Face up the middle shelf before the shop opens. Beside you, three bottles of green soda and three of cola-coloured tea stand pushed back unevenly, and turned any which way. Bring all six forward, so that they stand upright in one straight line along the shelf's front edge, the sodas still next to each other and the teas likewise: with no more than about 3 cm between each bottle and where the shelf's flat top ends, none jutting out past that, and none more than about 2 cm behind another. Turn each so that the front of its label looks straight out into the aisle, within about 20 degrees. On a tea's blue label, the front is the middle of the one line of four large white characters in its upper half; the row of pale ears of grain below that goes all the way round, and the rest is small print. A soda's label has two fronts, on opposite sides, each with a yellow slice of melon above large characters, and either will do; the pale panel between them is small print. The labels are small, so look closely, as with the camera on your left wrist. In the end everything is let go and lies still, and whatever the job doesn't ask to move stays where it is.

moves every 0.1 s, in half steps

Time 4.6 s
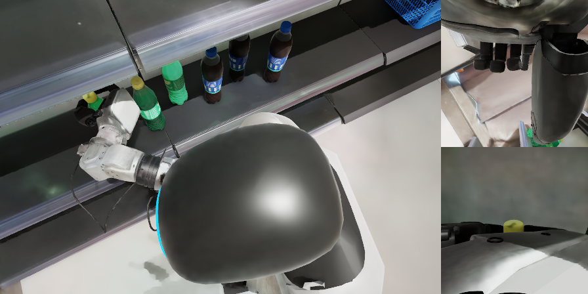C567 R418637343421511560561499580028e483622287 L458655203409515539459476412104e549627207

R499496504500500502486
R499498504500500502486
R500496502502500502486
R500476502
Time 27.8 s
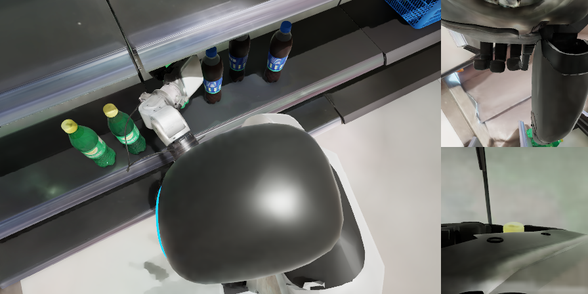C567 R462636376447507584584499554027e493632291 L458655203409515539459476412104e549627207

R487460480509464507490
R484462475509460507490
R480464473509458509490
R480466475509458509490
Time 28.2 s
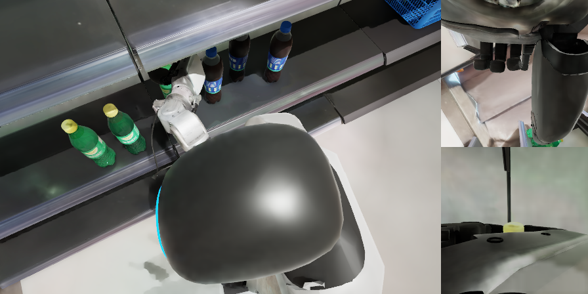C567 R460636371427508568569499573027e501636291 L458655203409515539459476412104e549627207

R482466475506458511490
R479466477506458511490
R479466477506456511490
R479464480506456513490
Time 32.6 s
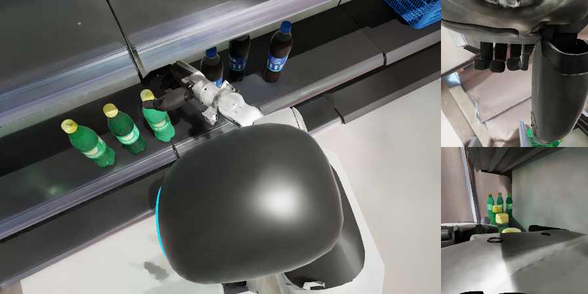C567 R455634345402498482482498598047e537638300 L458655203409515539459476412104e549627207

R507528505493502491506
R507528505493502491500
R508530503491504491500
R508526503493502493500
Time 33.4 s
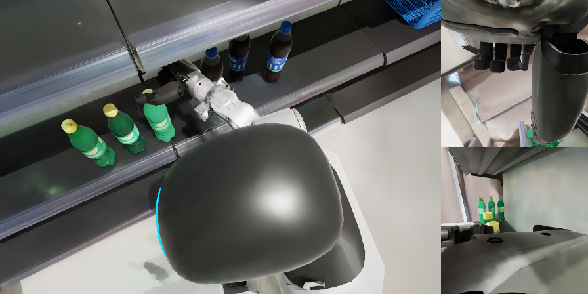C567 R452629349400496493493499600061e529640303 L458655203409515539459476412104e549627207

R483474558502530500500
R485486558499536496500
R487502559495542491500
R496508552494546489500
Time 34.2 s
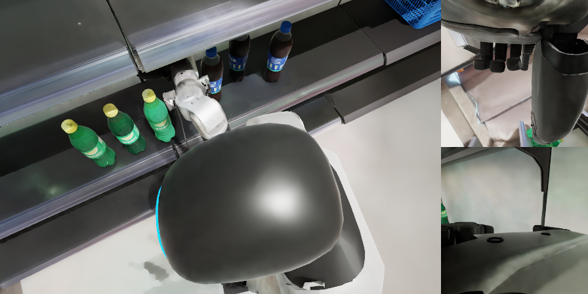C567 R453625366410503543543502590061e505637303 L458655203409515539459476412104e549627207

R546502513495546491500
R552500506497546493500
R554498504497546493500
R555494500499544494500
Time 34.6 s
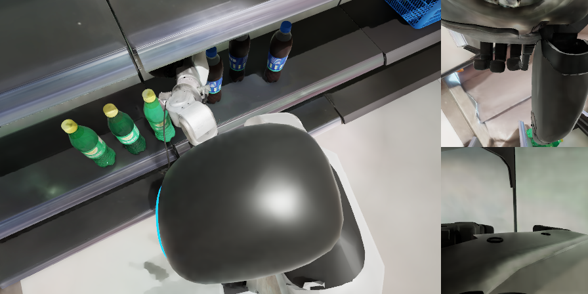C567 R464626368427507568568503573061e498635297 L458655203409515539459476412104e549627207

R554486502499544494500
R553484500501544496500
R551486500501544496500e460468457
R547488499501544494500e462464456
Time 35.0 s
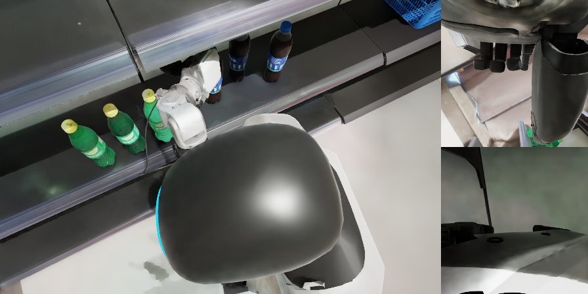C567 R475624369449510586586503551061e491631291 L458655203409515539459476412104e549627207

R546484503503546494500
R540484504503544494500
R532488501503542494500
R510490500503526496500
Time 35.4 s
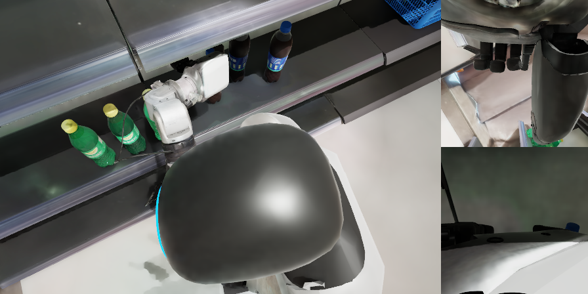C567 R484624370474511596597500526061e486625287 L458655203409515539459476412104e549627207

R502490502504522499500
R504490503506522501500
R502488502506522501500
R495490503506518501500e478470497
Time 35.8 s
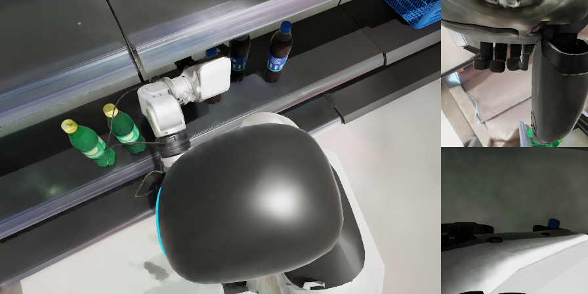C567 R489625371493511599600499507061e483622287 L458655203409515539459476412104e549627207

R489492504504514501500e477468494
R493490505506512499500
R495488505507512497500
R493486505506512499500
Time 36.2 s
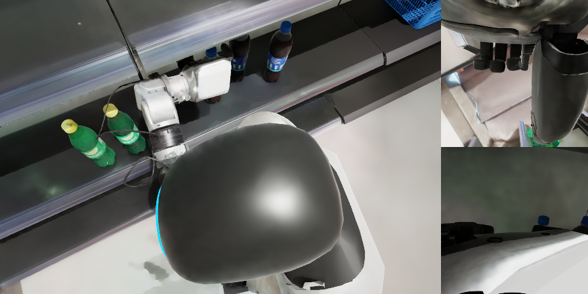C567 R492626372505510599600497495061e481619288 L458655203409515539459476412104e549627207

R485488506506506503500e482472501
R477486503e485474494
R480478501506496499500
R477476503507494497500
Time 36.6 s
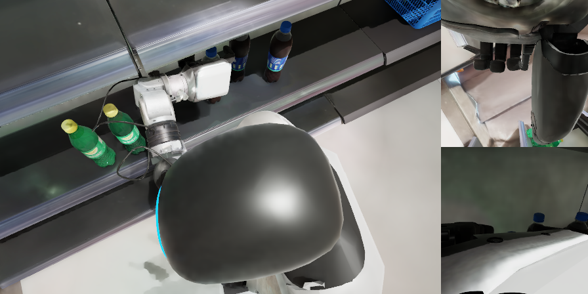C567 R493628372510511599599498490061e479617288 L458655203409515539459476412104e549627207

R473476504506492499500
R473476504506492501500
R479478503506494501500
R486486502
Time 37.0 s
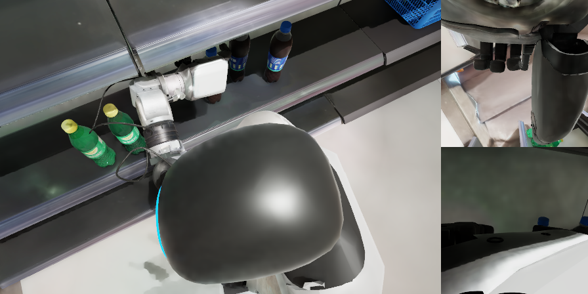C567 R490625372507509599600498493061e479616288 L458655203409515539459476412104e549627207

R494494501
R496496499
hold
hold
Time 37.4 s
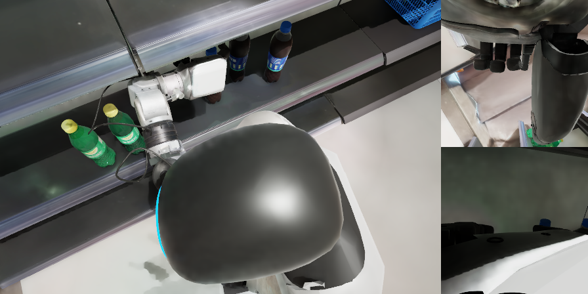C567 R489624372506508599600498494061e479616289 L458655203409515539459476412104e549627207

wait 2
R508526513500512500500
R516548529500524502500
R513566534497524504500
R509566530495518503500
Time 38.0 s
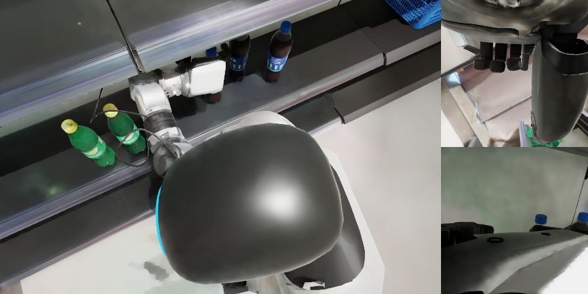C567 R491629377516507598599498484061e478617295 L458655203409515539459476412104e549627207

R505552517496510501500
R506532511498508500500
R506514503500504500460
R506506501500504500460
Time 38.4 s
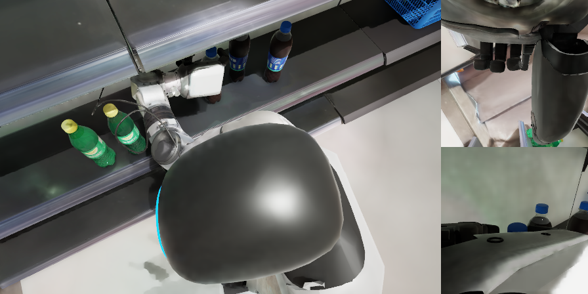C567 R491636379520509597598499480035e478615300 L458655203409515539459476412104e549627207

R506502501500502500473
R504500501500502500487
R504500501500502500487
R504500501500502500487
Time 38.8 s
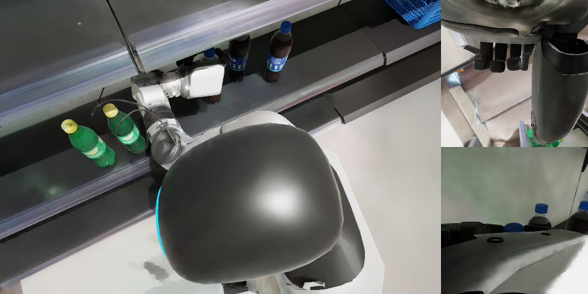C567 R492636379521509597598499479027e478615299 L458655203409515539459476412104e549627207

R504480501
R504460501
R500460502500490498490
R497462506507482497490e489480466
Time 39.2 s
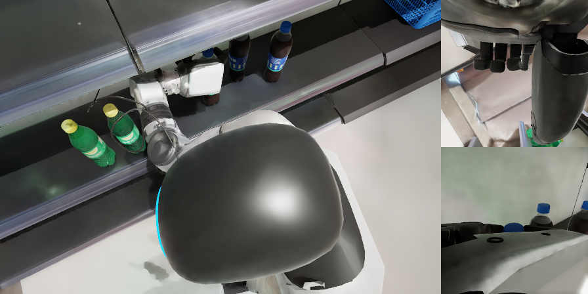C567 R490635378516513598599499484027e476613297 L458655203409515539459476412104e549627207

R495468507510470498490e495488453
R493474505508464499490
R497474506509460497490
R497472506508460499490
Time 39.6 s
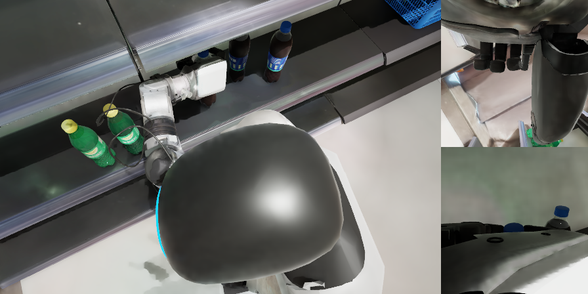C567 R487635378492514599600499508027e477613288 L458655203409515539459476412104e549627207

R489470506510458502490
R491468509512458502490
R489468508510458502490
R489470506510458502490
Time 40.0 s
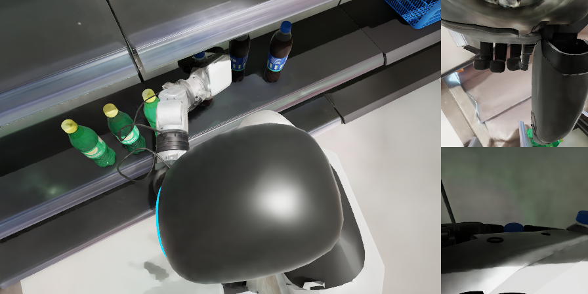C567 R485635378468515594595500532027e480616283 L458655203409515539459476412104e549627207

R487468508510458504490e527540498
R485468508512456504490e529544507
R483468507511456506490
R479468505511454508490
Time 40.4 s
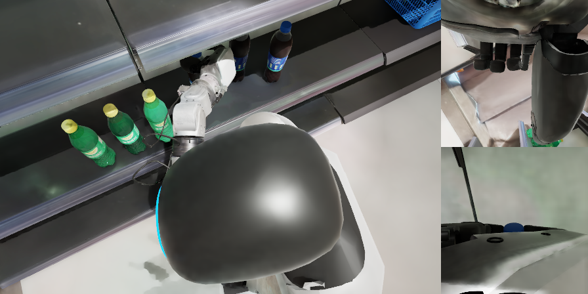C567 R482635378444515582583501556027e485623283 L458655203409515539459476412104e549627207

R481470505509454505490
R485468506509454505490
R487468504511456506490
R490470502509456505490
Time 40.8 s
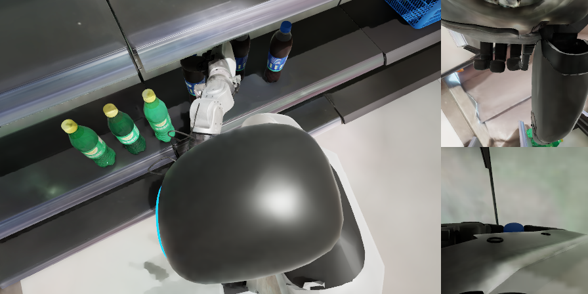C567 R479635378422515560561503579027e492630290 L458655203409515539459476412104e549627207

R488472498509454505490
R489470494509452507490
R490470488509452507490
R492470485509452507490
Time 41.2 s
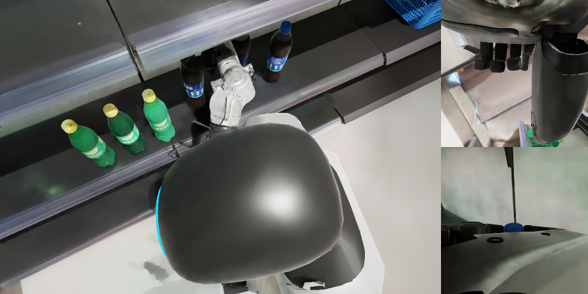C567 R478635376408514536537505593027e500636298 L458655203409515539459476412104e549627207

R495472481509452507490
R497472479509452507490
R498472475509452509490
R500470476509452509490
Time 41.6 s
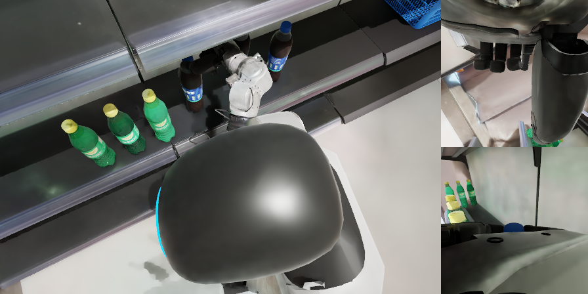C567 R477635372401513508509506599027e510639306 L458655203409515539459476412104e549627207

R502472476509454509490
R504470476509454509490
R506470477509454509490
R506468477509452509490
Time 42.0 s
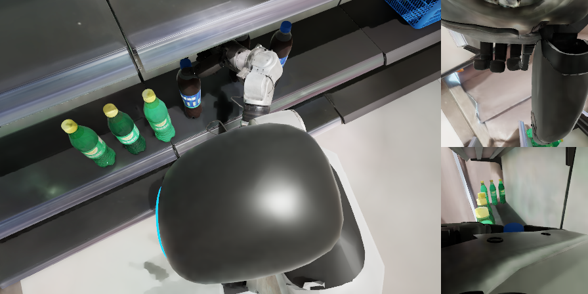C567 R476635367402511483484507598027e518639311 L458655203409515539459476412104e549627207

R508472477509454509490e560482542
R508472477506454511490e560480542
R506472477506454511490
R505470479506454513490
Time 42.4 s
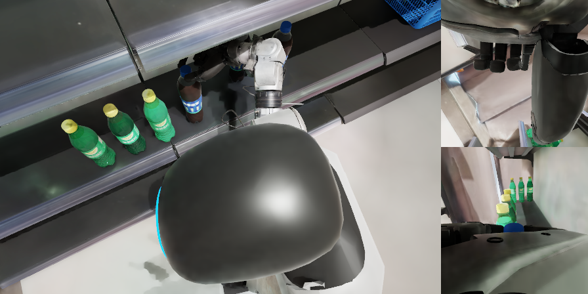C567 R476636362413511453453507588028e527635319 L458655203409515539459476412104e549627207

R507470481506458513490
R511472483504464513490e537468536
R512472488504470513490e535470532
R512472490502474512490
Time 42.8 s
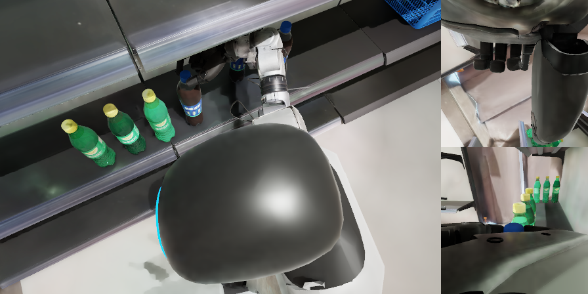C567 R477636359424511436436506576028e532631325 L458655203409515539459476412104e549627207

R509474491502476512490
R511472492502476510490
R515474496502482510490e521470523
R514474502500492510490e522478514
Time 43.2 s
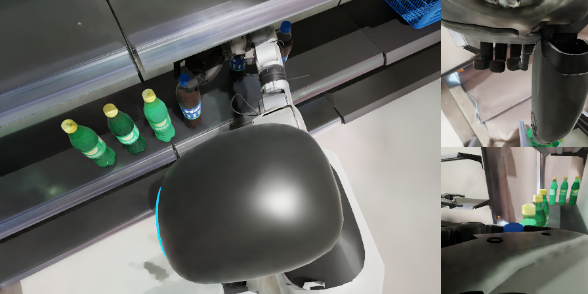C567 R476636356436510424424505565028e532626329 L458655203409515539459476412104e549627207

R513474506500500510490
R511472508500502510490
R513472510500504510490
R515472510500504510490
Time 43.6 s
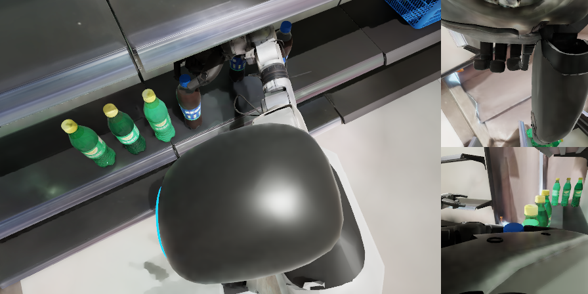C567 R477636355437509423423505563028e533626330 L458655203409515539459476412104e549627207

R511474510503504509490
R504476511505504509490
R498480510505504507490
R495484507505502505490
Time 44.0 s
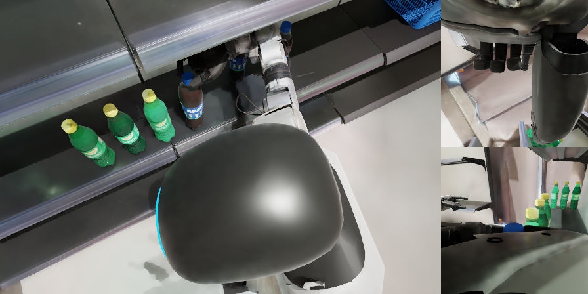C567 R478634356436507424424504564028e534625330 L458655203409515539459476412104e549627207

R497490504
R500496502
hold
hold
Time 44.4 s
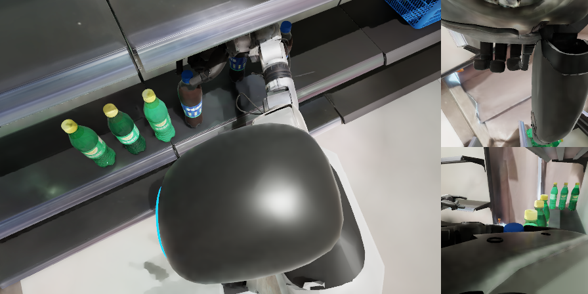C567 R478633356435508424424502565028e534625330 L458655203409515539459476412104e549627207

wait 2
R497506504
R497512506
R497520506
R500526502
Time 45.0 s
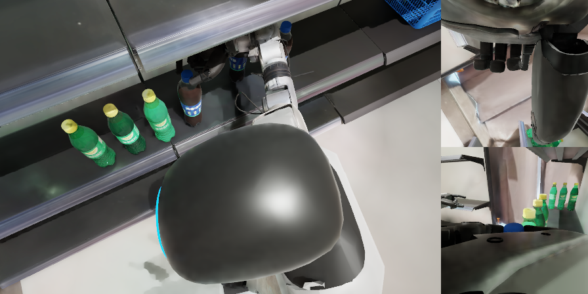C567 R478635357435507424424501565028e534625331 L458655203409515539459476412104e549627207

R500522498498500500532e508496501
R500514498498500498532e508496501
R499506496498498500519
R501516494497498495506
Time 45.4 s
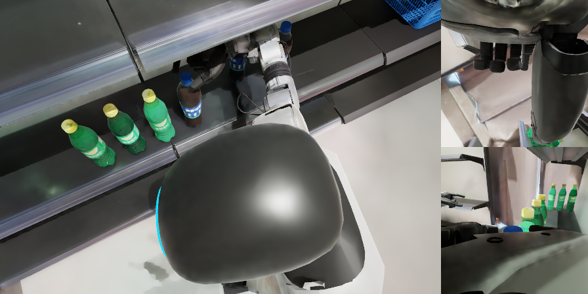C567 R477635358435507424424499565048e534624331 L458655203409515539459476412104e549627207

R503516494
R505518495
R505514497
R510508504499510496517
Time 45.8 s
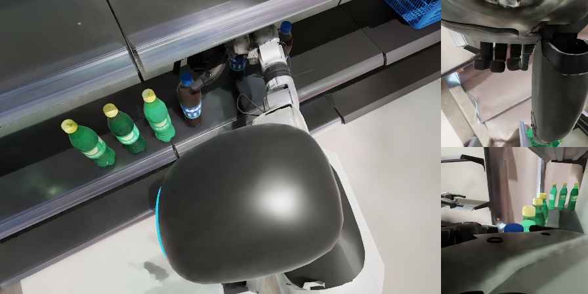C567 R478636357435507424424501565052e535625330 L458655203409515539459476412104e549627207

R517500511498518498517
R523486520500532500510
R530478527498542502505
R532474529500546500500e546516453
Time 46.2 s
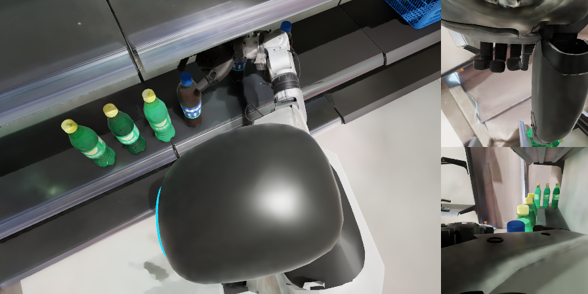C567 R482635360422506438438503578061e540628324 L458655203409515539459476412104e549627207

R532472531500546500500e541512456
R530470527500546502500
R530470527502546502500
R534474530502546502500
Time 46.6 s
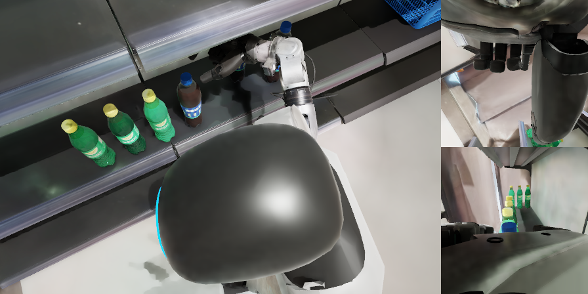C567 R486632364409505458459504591061e545630317 L458655203409515539459476412104e549627207

R534476532502546500500
R535480534502548500500
R539482538502550498500
R540486543502550498500
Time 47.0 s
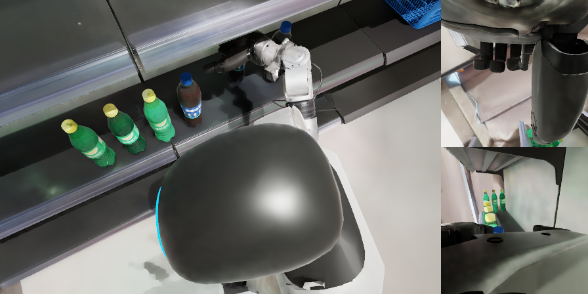C567 R492627369401503487488502599061e545633310 L458655203409515539459476412104e549627207

R541486547502550498500
R543490549502550498500
R545492550501550496500
R547494550501550496500e490506498
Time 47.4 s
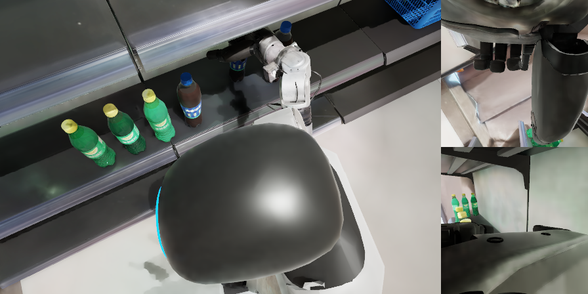C567 R496625376401502511511502599062e542635309 L458655203409515539459476412104e549627207

R547494552503552496500
R543494549502550498500
R539494547502548498500
R542498543503550496500
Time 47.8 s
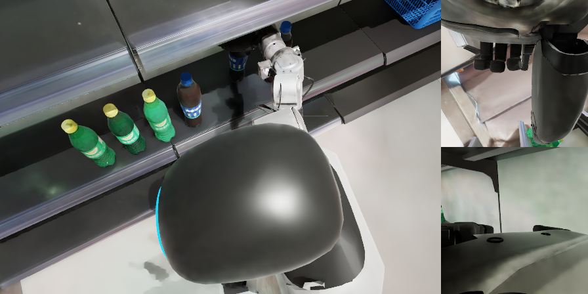C567 R503623385409500542542501591062e537636311 L458655203409515539459476412104e549627207

R542502541503550496500
R539502536501550496500
R537502534501550496500
R534504526499550496500
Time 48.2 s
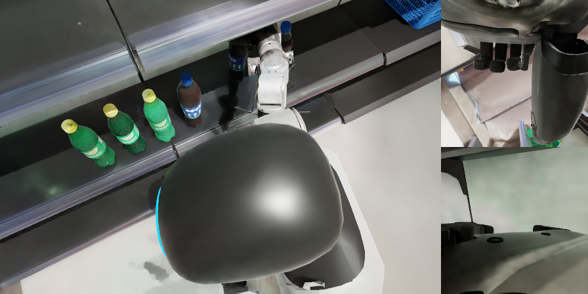C567 R507623391422500563563501578062e529638313 L458655203409515539459476412104e549627207

R531506519499546496500
R524504512499532494500
R521506507499530494500
R517506507499532496500
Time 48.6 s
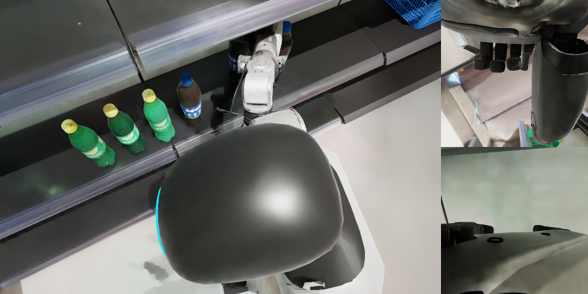C567 R511623394438500579579501562062e522638314 L458655203409515539459476412104e549627207

R513508506499530496500
R513508506499528494500
R511510506499528494500e439494488
R507506507499528496500e429490485
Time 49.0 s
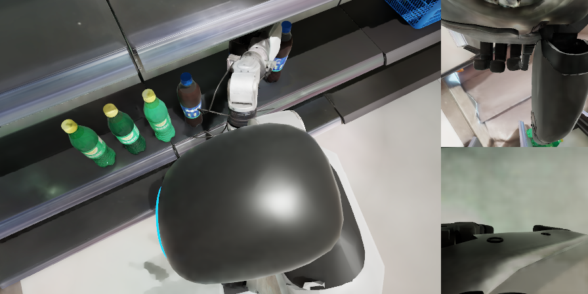C567 R513626395453502588588504547062e512637312 L458655203409515539459476412104e549627207

R507500505501522492500
R501494504502510490500
R496492501503502492500
R492494501501498494500
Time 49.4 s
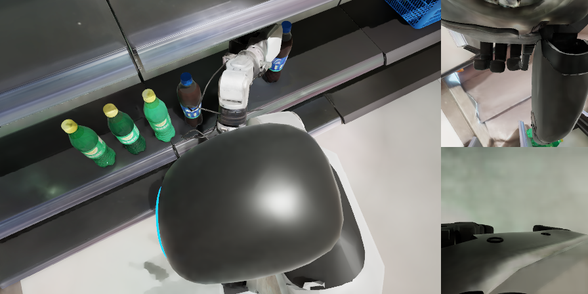C567 R515626396462503592592503538062e506636311 L458655203409515539459476412104e549627207

R490494498501498494500
R490496498
R492496499
R494500499
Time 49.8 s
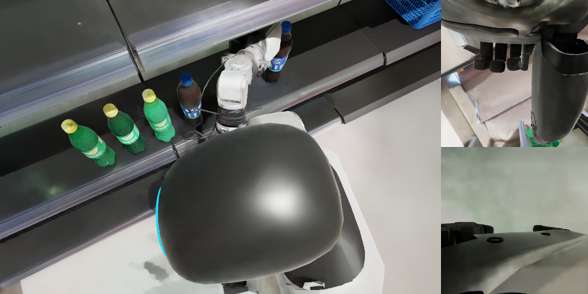C567 R514625396461503592592501539062e506636311 L458655203409515539459476412104e549627207

hold
hold
hold
hold
R502522510500514500500
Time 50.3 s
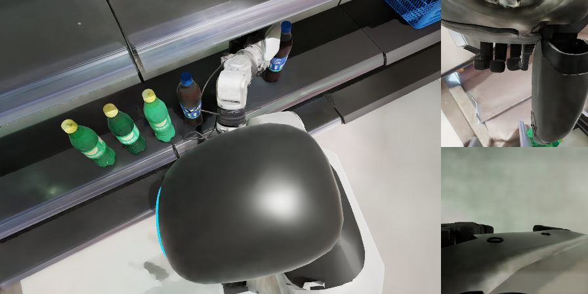C567 R514626396463504593593500537062e505636311 L458655203409515539459476412104e549627207

R505542521502526502500
R500554528504526501500
R497552532506520499500
R496536524506512499500
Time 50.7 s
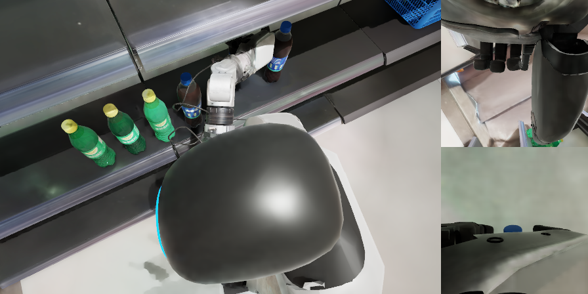C567 R514636400476504597597499524062e499634307 L458655203409515539459476412104e549627207

R493522517504508503500
R495504509504504503460
R495498505504500503460
R495492503504500501471
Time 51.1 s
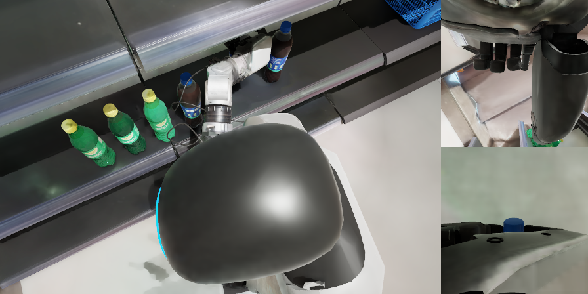C567 R514638401479503598598500521028e498634307 L458655203409515539459476412104e549627207

R498492502504500501486
R496492501502500500486
R498490502504498503486
R498470502
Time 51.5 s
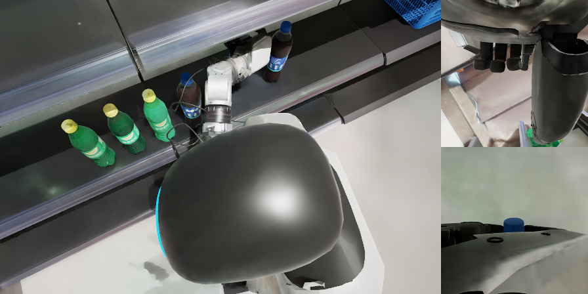C567 R514638401479503598598500521028e498634307 L458655203409515539459476412104e549627207

R498452502
R495454495502490500490
R496456489508482499490
R493454483512470500490
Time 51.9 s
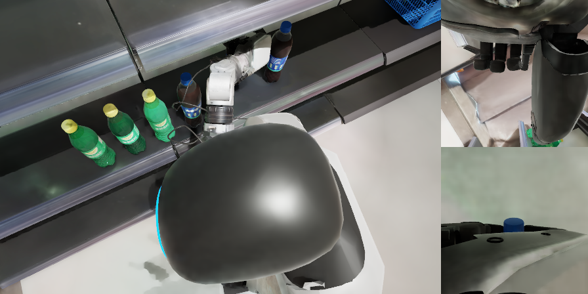C567 R512637399470507595595503530028e500635307 L458655203409515539459476412104e549627207

R494458477512462500490
R490462472512458502490
R488462472512456504490
R486464474511456506490
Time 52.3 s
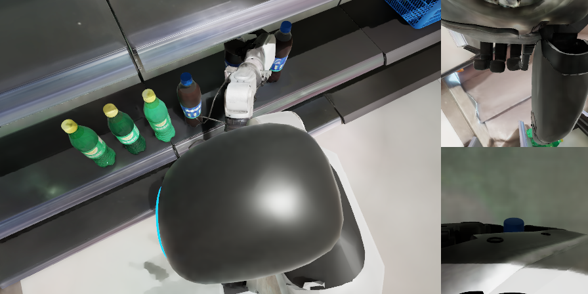C567 R510636393447507584585503553028e512639304 L458655203409515539459476412104e549627207

R486464474512456504490
R492466472512458504490
R492466472512456504490
R492464472514456504490
